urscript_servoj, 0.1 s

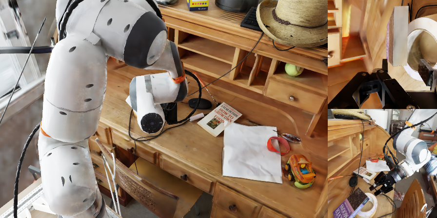R joints -31 17 40 -148 140 141 96, 493 186 120, 63 60 -49, -39 -31 -87, 46. Camera -191 -427 935, 57 44 -69, 62 -79 1
servoj([-0.5396, 0.2888, 0.7053, -2.5793, 2.4382, 2.4563, 1.6806])
rq_move(117)

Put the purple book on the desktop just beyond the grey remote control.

servoj([-0.5344, 0.2938, 0.7035, -2.5771, 2.4403, 2.4574, 1.6771])
